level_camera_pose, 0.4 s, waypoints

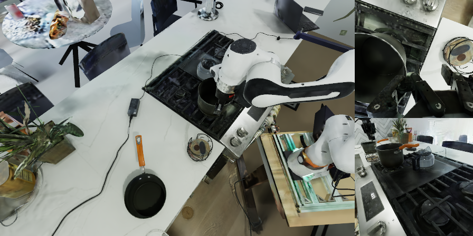R 182 684 454, -2 100 3, -36 1 -93, 46. Camera 893, 0 86 51, 100 0 0
R546671363498600503464501407046

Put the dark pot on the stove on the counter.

R546667372502600507478507403046
